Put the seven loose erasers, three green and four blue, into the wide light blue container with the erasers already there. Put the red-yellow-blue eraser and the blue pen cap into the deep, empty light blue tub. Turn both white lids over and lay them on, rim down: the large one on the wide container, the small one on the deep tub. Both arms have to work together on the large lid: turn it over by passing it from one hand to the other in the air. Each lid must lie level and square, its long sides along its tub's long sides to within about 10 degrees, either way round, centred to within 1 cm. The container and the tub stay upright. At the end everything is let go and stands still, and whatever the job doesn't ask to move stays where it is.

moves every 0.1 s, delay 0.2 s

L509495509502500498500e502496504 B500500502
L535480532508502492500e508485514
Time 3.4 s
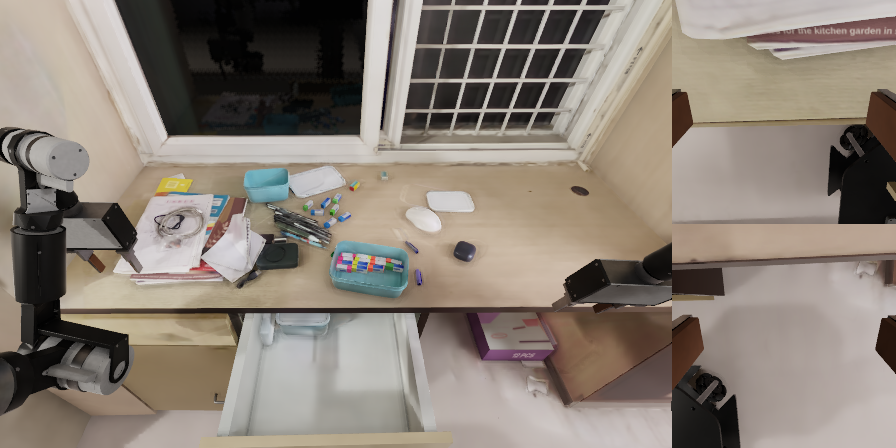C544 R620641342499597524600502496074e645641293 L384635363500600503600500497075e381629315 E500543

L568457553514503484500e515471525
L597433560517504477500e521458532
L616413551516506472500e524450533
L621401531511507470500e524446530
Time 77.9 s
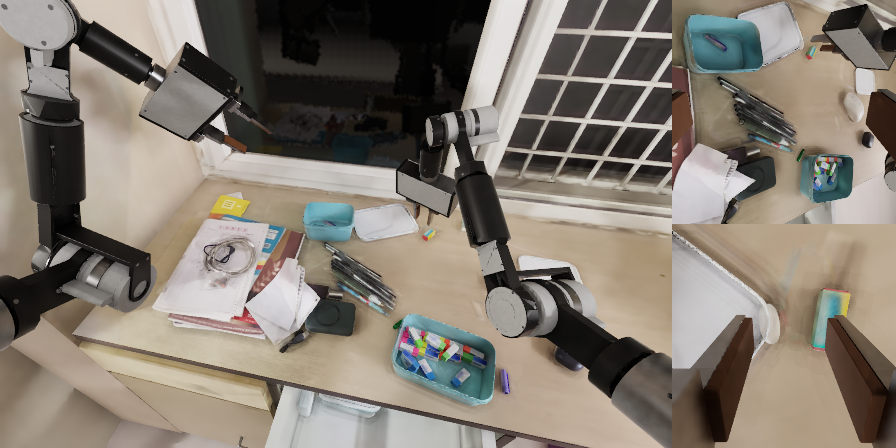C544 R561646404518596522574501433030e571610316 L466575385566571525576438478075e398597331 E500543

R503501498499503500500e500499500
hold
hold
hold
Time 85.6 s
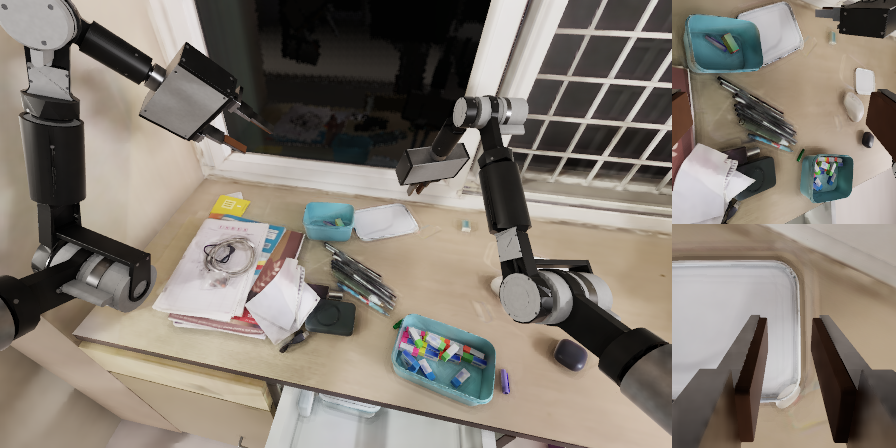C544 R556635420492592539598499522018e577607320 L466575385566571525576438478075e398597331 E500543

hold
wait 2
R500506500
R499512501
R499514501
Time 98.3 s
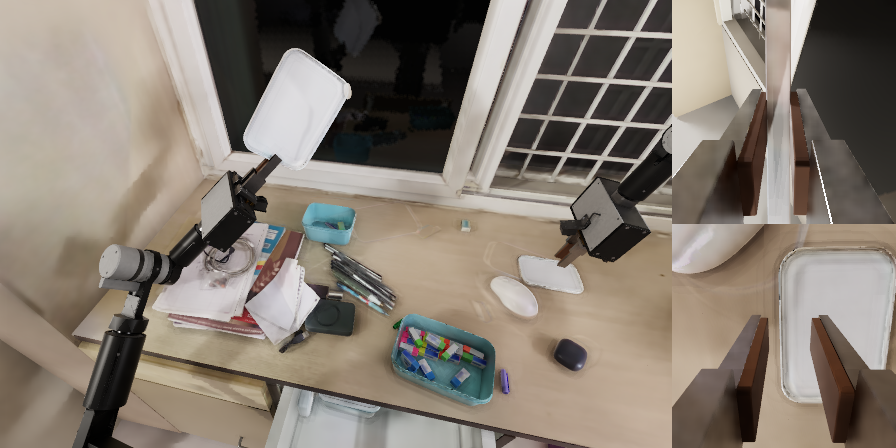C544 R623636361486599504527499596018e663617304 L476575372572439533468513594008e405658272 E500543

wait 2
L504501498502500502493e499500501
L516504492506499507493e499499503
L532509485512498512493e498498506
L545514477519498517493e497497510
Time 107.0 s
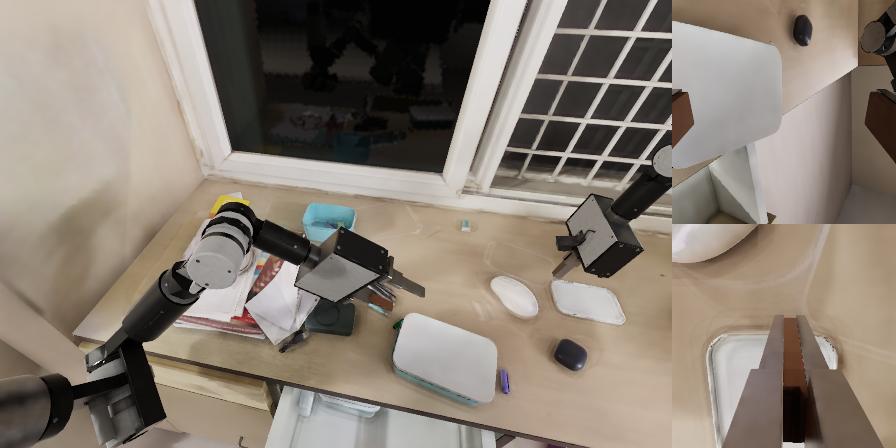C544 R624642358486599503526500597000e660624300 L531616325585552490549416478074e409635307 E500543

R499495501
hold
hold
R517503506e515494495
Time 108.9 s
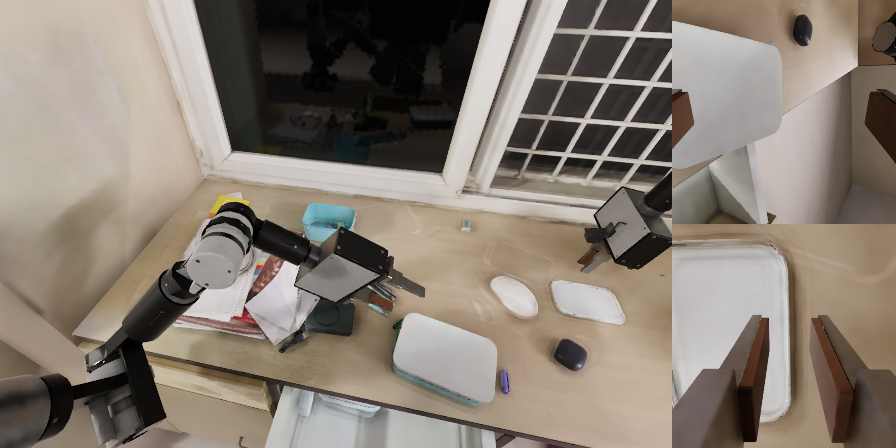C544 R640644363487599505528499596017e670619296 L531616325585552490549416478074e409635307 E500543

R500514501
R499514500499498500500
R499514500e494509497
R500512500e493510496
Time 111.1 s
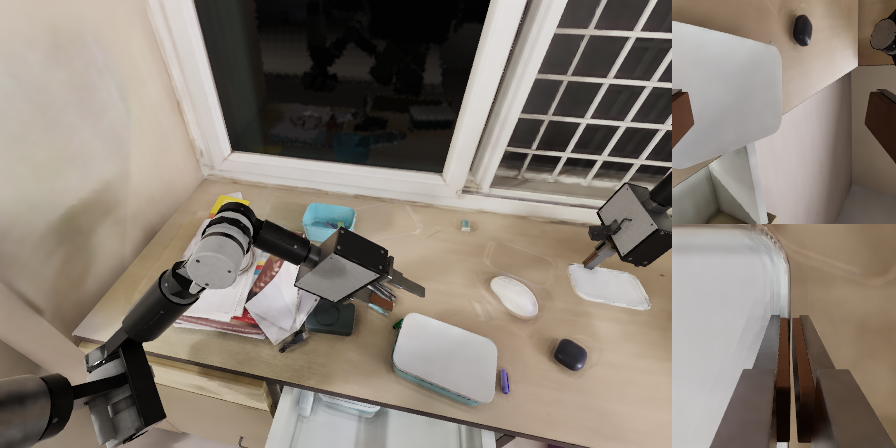C544 R640637361487599503525500597002e667619299 L531616325585552490549416478074e409635307 E500543

hold
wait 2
L500499500500501500500e500498502
L500497501502503500500e500496504
L501495502505505500500e500493506
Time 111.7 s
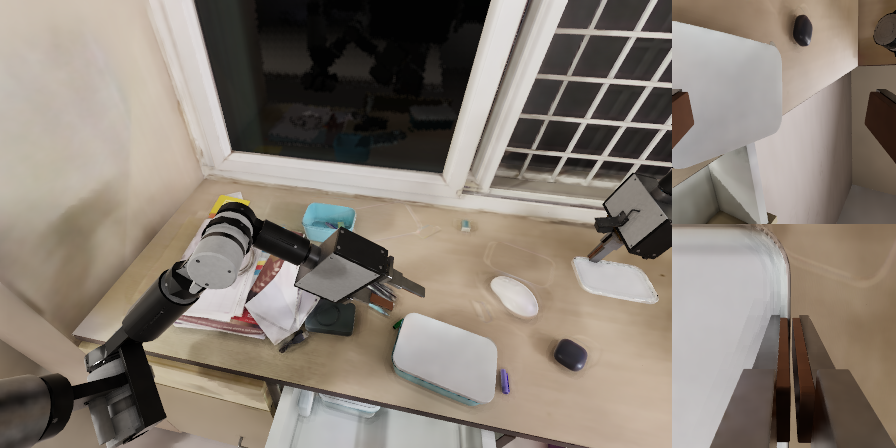C544 R639634361486599504525500597002e666617301 L531616325585552490549416478074e409635308 E500543

L501492502507507499500e500490509
L501489503509509498500e499487512
L501486504511511498500e499484514
L501483504513512498500e500480516
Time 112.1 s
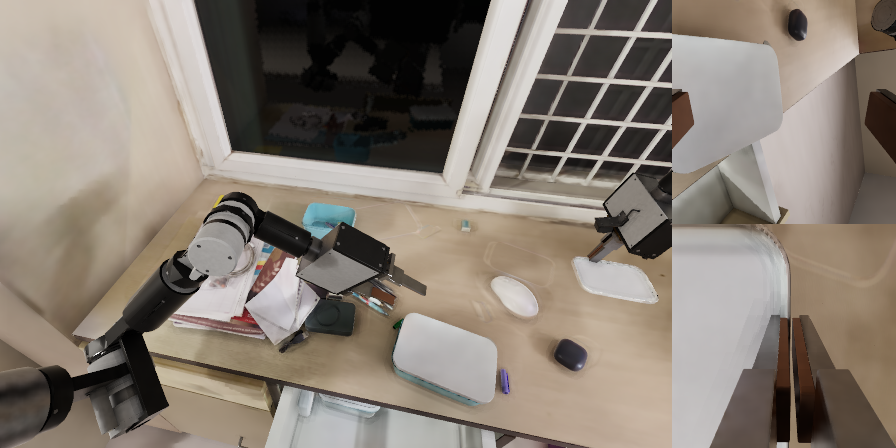C544 R639634361486599504525500597002e666617301 L532614326584552487546418466074e409631311 E500543

L502479504514513497500e499478517
L501477504514515496500e499476517
L500474504515515495500e498474518
L500471503516515494500e498473517
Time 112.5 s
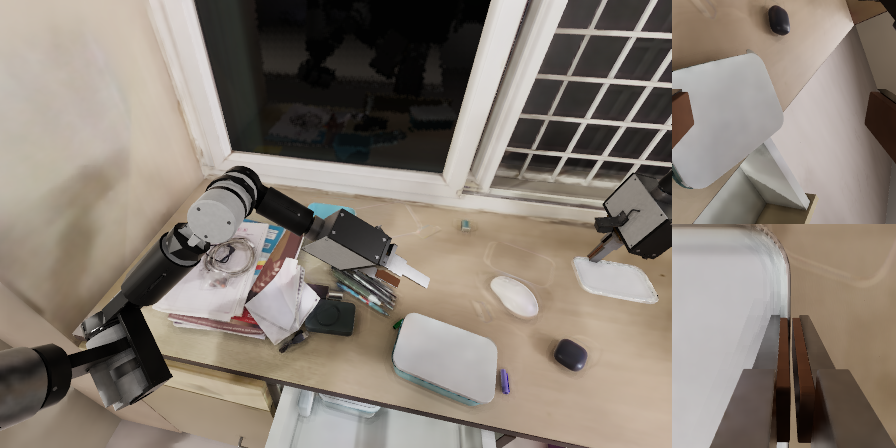C544 R639634361486599504525500597002e666617301 L532606327583552481533425442074e409623318 E500543

L500470502516515493500e499472516
L500467502516515492500e499471516
L499465502516515492500e500469515
L499464500515515492500e500469514
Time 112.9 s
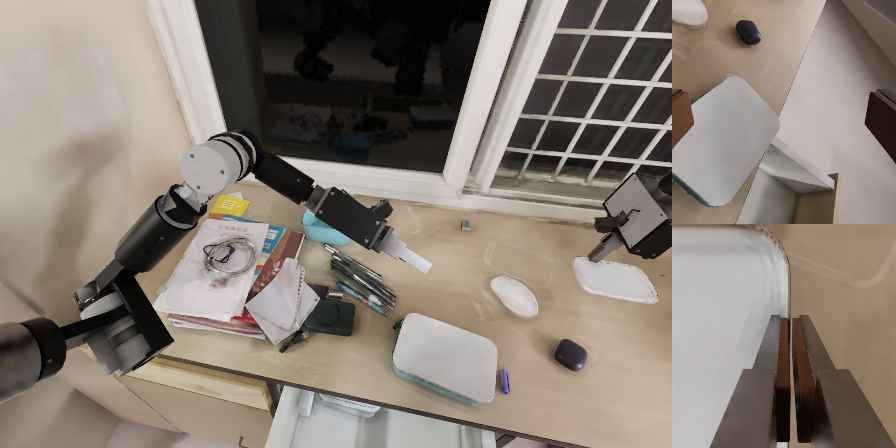C544 R639634361486599504525500597002e666617301 L532594327583549474510440420074e408611325 E500543

L499464499514514491500e500470512
L499464499514513490500e499471511
L499465498513512491500e499473509
L498467497512510492500e500475508
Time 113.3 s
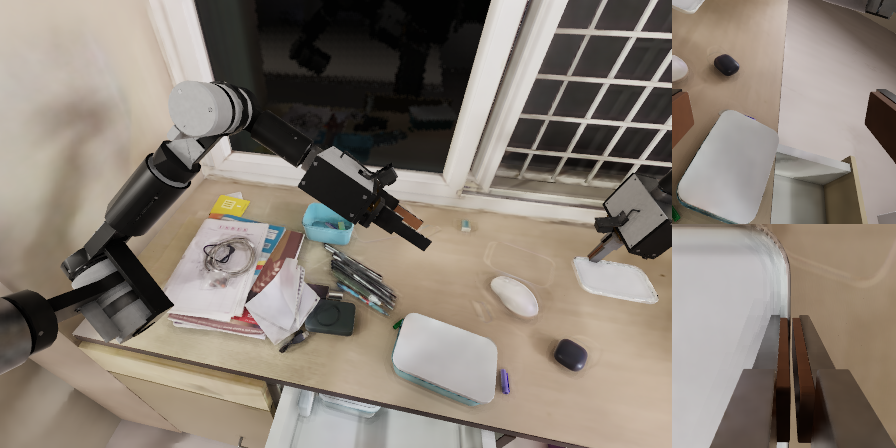C544 R639634361486599504525500597002e666617301 L532578327583545466484461409074e408599330 E500543

L498470497510509492500e499478506
L499475497509508493500e499481505
L499479497507506494500e499485504
L499484498505504495500e499490502
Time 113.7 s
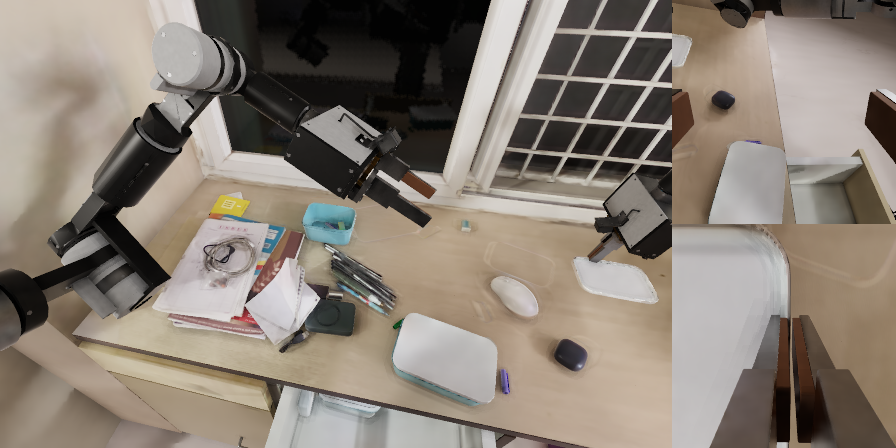C544 R639634361486599504525500597002e666617301 L531565326583541461466480408074e408589333 E500543

L499491499503502497500e500494501
L499496499e500497501
hold
hold
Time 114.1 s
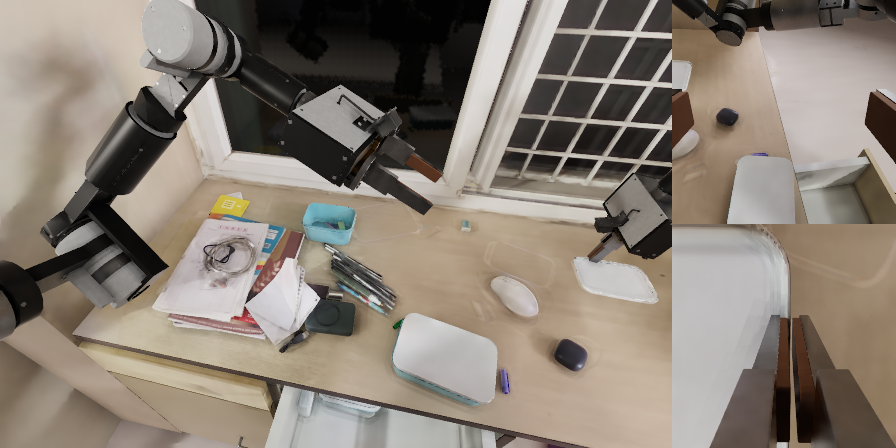C544 R639634361486599504525500597002e666617301 L530560325583538459461488409074e408585334 E500543

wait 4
R494500500500499502499e498501501
R477500501498499506499e490503505
R454500501495499512499e479506512
R432497500493497518499e469508516
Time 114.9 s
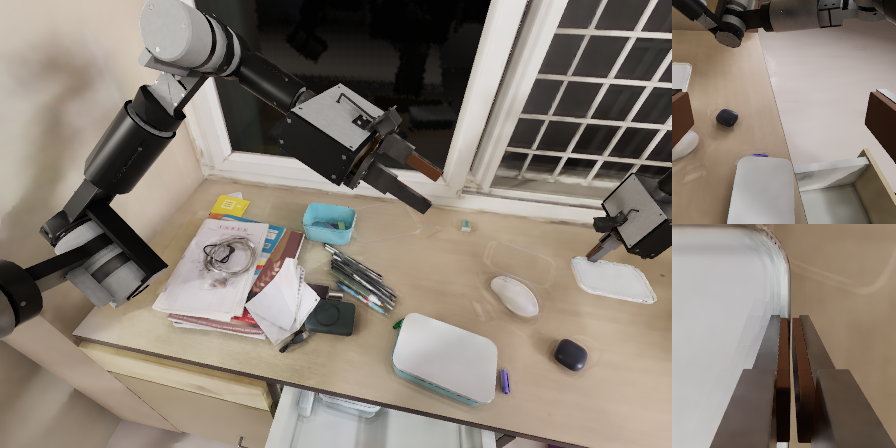C544 R637633361484599503525501597002e664618302 L530560325583538459460488409074e407585334 E500543

R416492496490496523499e459509519
R406484489486496525500e451510519
R398475482482494527500e444509519
R399466475478493527500e439508517
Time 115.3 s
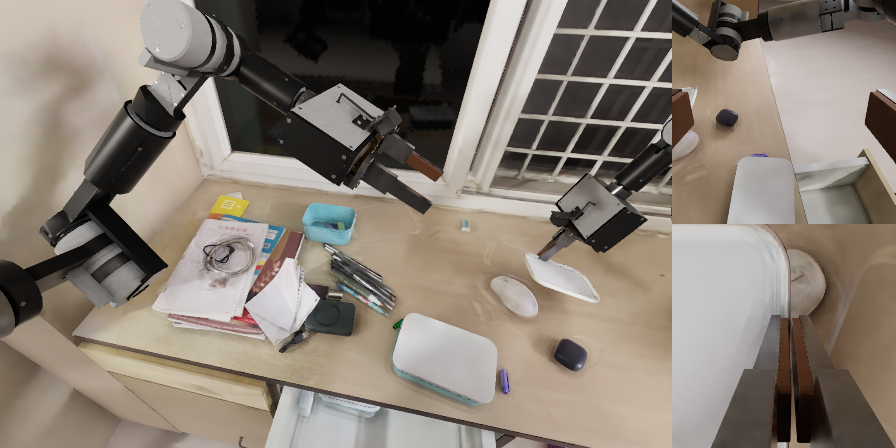C544 R605631360456589489518521596001e650621308 L530560325583538459460488409074e407585334 E500543

R402456468475491527500e434506514
R410448463473488526500e431505509
R423444461471486524500e431502505
R435442462470484521500e433500500
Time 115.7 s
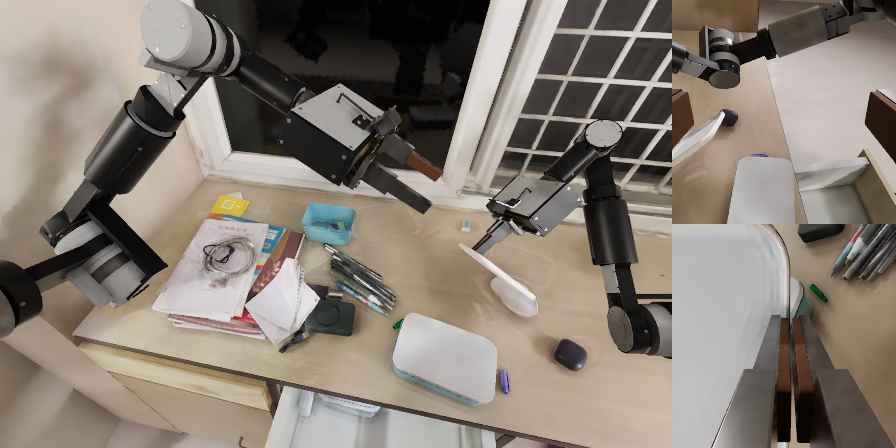C544 R562614347428554456492556583001e623624315 L530560325583538459460488409074e407585334 E500543

R448444465472483517500e437498497
R461449470475483514500e444497493
R472456475477484512500e452497491
R480465482482487508500e462497491
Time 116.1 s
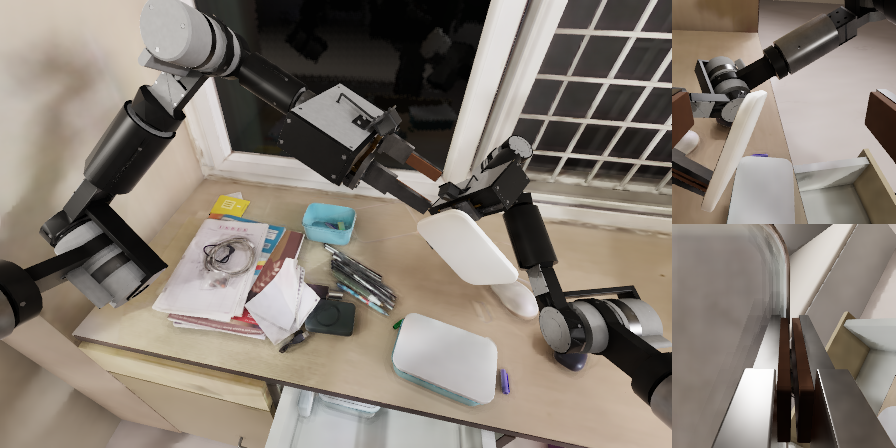C544 R536590332433507426457577546001e596624315 L530560325583538459460488409074e407585334 E500543

R487475487487490506500e471497493
R493486493493494504500e483498495
R497495498498498501500e494499499
hold
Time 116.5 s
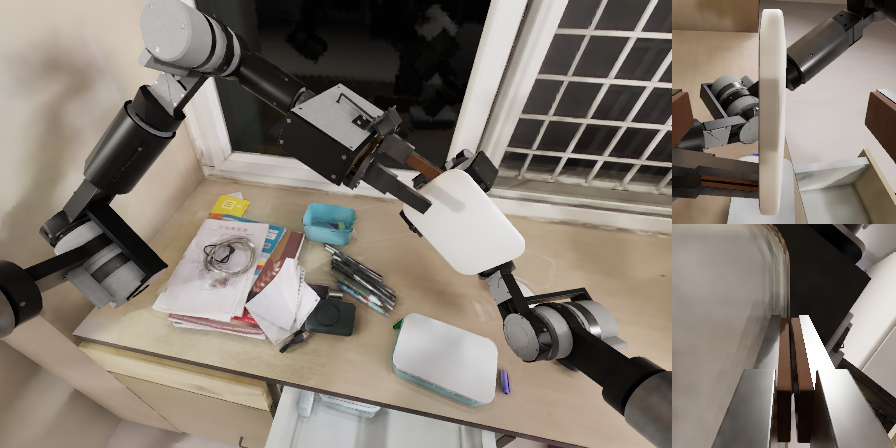C544 R528576324448480417442579518001e581622312 L530560325583538459460488409074e407585334 E500543

hold
hold
hold
L500500500500500500460
L500500500500500500460
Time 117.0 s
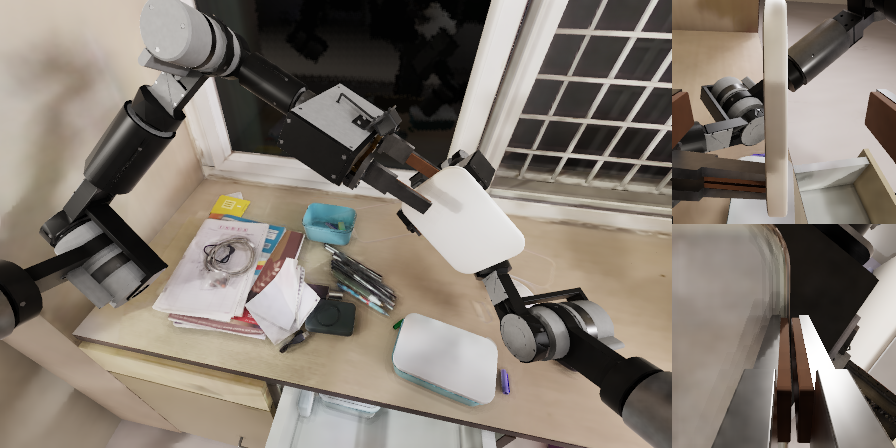C544 R528575324449479417441579516001e580622312 L530560325583538459460488409074e407585334 E500543

L500500500500500500460
L500500500500500500462
L500500500500500500478
L500500500500500500493
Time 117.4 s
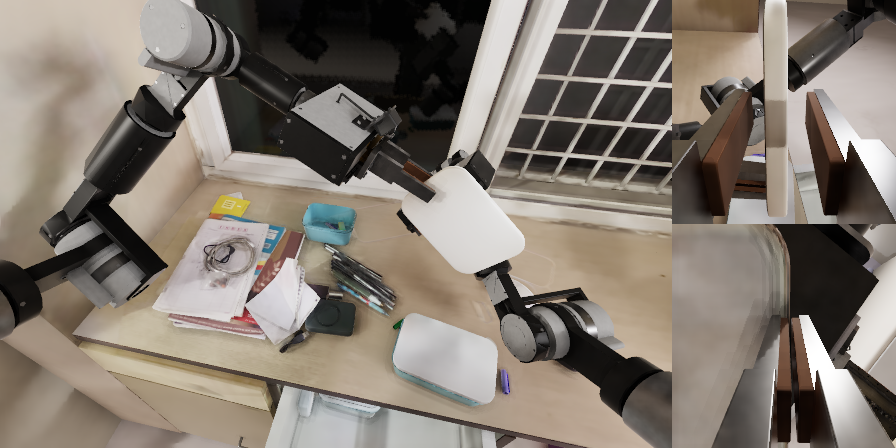C544 R528575324449479417441579516001e580622312 L530560325583538459460488409015e407585334 E500543

L500500500500500500493
L500500500500500500494
R500500500500500500530
R500500500500500500530
R500500500500500500512
hold
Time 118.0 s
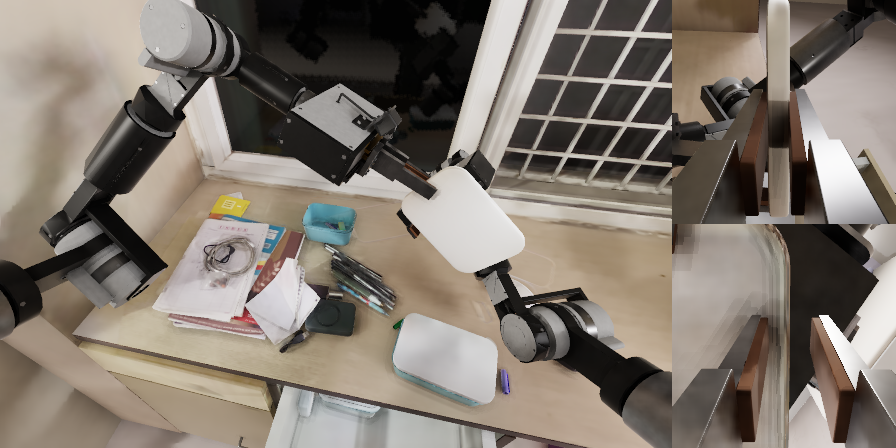C544 R528575324449479417441579516024e580622312 L530560325583538459460488409007e407585334 E500543

hold
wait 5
R508503506e505498504
R527510521500499499500e519490514
R550514535e534481523
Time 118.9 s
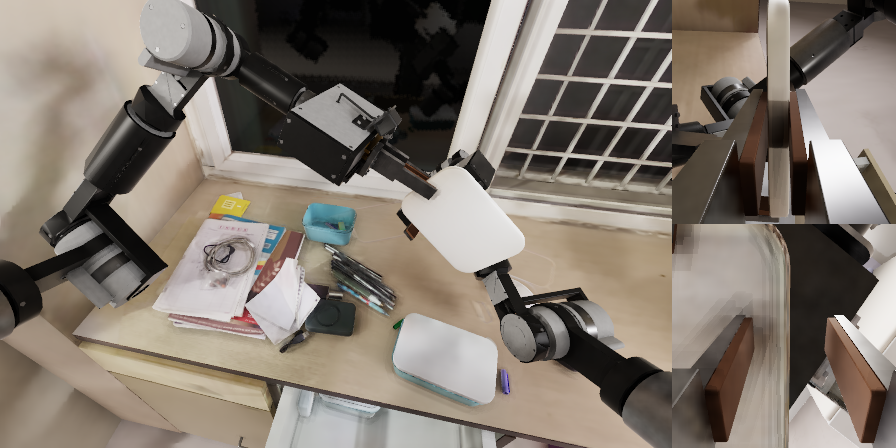C544 R528575324449479416441579516030e581621313 L530560325583538459460488409008e407585334 E500543

R563511539e541476525
R562506534500501501500e538476522
R541501521e525484513
R517499508e510494505
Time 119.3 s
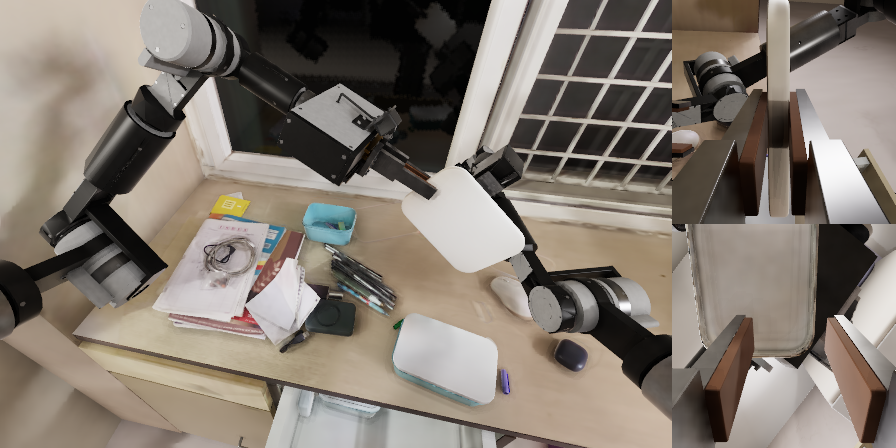C544 R550580338450480416441579516030e593615321 L530560325583538459460488409008e407585334 E500543

R503500501
hold
hold
hold
